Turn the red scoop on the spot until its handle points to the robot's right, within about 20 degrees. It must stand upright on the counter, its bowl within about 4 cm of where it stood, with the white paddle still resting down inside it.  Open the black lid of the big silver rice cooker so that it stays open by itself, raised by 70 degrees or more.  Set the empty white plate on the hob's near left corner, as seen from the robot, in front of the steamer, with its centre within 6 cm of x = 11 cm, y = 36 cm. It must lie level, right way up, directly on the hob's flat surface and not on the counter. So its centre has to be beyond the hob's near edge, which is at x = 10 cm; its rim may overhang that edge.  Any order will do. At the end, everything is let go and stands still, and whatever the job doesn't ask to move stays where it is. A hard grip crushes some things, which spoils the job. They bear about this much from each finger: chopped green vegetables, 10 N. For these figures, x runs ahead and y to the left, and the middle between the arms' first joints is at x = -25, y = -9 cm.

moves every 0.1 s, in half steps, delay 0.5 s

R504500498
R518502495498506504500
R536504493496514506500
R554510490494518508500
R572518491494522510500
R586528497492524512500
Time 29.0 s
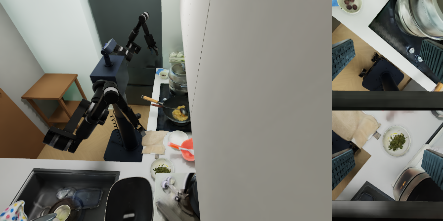C547 R467701391530595498561479423085 L477701636528596495560479423084

R596542504490526512500
R603558514490528510500
R605576524488526510500
R603592536486524513500
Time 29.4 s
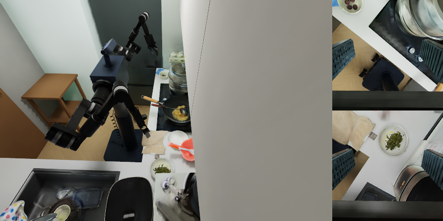C547 R476703388525597493552481417085 L476701636528596496560479423084

R594608549486524511500
R580622559486522509500
R567628568488518508500
R551630572490516506500
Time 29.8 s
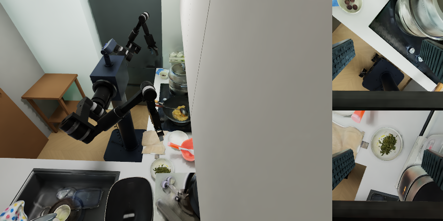C547 R495710389516598485536480409085 L476701636528596496560479423084

R533626571490512504500
R516612565490510504500
R506594558492508504500
R502570546496504504500
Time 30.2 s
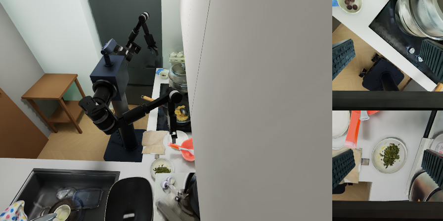C547 R518735399504596473516472405085 L476701636528596496560479423084

R499542530
R497516514
R498504506
R498502504
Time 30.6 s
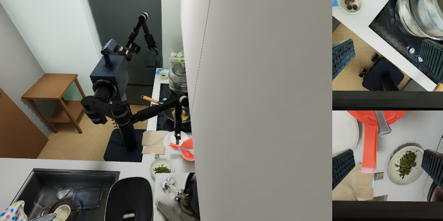C547 R525760412498594466506466406085 L476701636528596496560479423084

R498502504
R498502504
R498502504
hold
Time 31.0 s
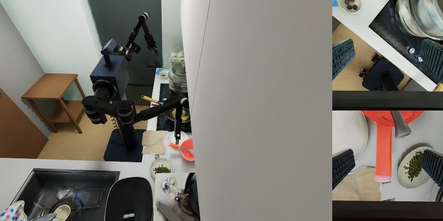C547 R525767417496594465505465406085 L476701636528596496560479423084

R498514498498500500495
R496524496498502500495
R494528496500502500495
R494528496500500500490
R496522496500500500490
R496522496500502500490
R494526494500502500490
R494528494500500500490
R494526494500500500491
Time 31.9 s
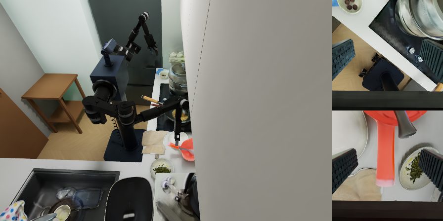C547 R524772416496593464504465407079 L476701636528596496560479423084

R496522496
R498510498500502500495
R500502500500500500495
R500500500500500500490
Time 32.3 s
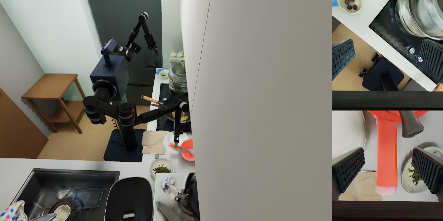C547 R523776415495593465503465407065 L476701636528596496560479423084

R500500500500500500490
R500500500500500500490
R500500500500500500490
R500502500500500500490
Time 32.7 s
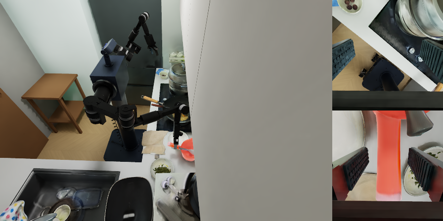C547 R522780414495593465502465407053 L476701636528596496560479423084

R500500500500500500490
R500500500500500500495
R500500502500500500495
R500496500500500500495
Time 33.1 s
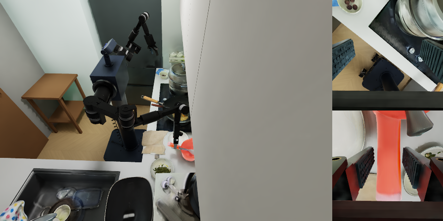C547 R522780414495593465502465407039 L476701636528596496560479423084

R500490498500500500505
R500492488500490500500
R501496476500482500500
R501498472500482500500
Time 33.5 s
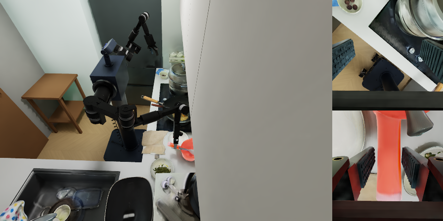C547 R522780414495593465502465407038 L476701636528596496560479423084

R501498472500482500500
R503498472498482500500
R503498472498482500500
R505500474500482500500
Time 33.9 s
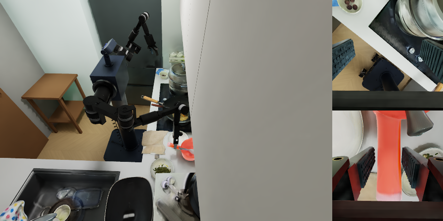C547 R522780413497593464507465407038 L476701636528596496560479423084

R505500472500482500500
R505500472500482500500
R507500472500482500500
R507500472500480500500
